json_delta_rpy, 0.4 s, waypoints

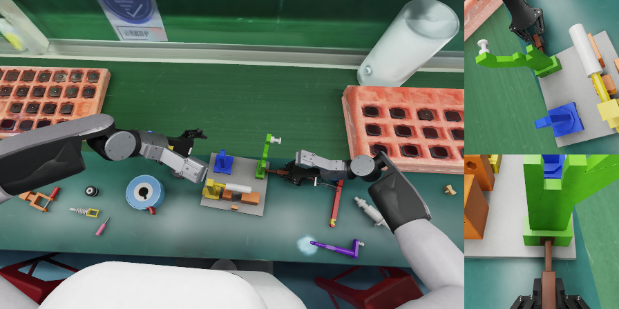R 364 -196 36, 10 74 -67, 99 -14 0, 15. L 380 73 195, 27 -51 -82, -81 34 -47, 67. Camera 142 -32 841, 33 1 -94, 4 -100 0

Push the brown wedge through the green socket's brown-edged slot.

{"right": {"position": {"x": -0.1, "y": 7.2, "z": -0.4}, "rotation": {"roll": 0.0, "pitch": 0.1, "yaw": 0.1}, "grip": 0.00}, "left": {"rotation": {"roll": 0.0, "pitch": 0.0, "yaw": 0.1}, "grip": 0.95}}
